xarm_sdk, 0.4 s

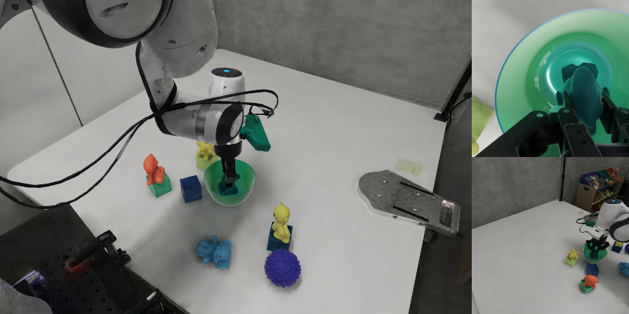R 569 56 71, -1 0 -100, -60 -80 1, 28. Camera 146 -377 718, 53 51 -68, 69 -72 1
arm.set_servo_cartesian([569.4, 56.4, 70.7, 179.7, 0.2, -36.9])
arm.set_gripper_position(270)

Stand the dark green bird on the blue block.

arm.set_servo_cartesian([536.0, 85.6, 176.6, 180.1, -0.5, -43.0])
arm.set_gripper_position(0)
